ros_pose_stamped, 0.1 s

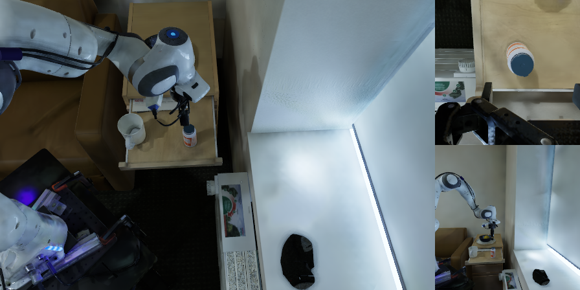R 562 -62 160, 0 0 -100, 73 69 0, 88. Camera 193 -508 1052, 35 29 -89, 65 -76 1
pose: {position: {x: 0.5621, y: -0.0620, z: 0.1597}, orientation: {x: 0.396, y: 0.918, z: -0.001, w: 0.001}}
gripper: {position: 0.0884}

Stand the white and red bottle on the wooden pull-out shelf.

finished: true
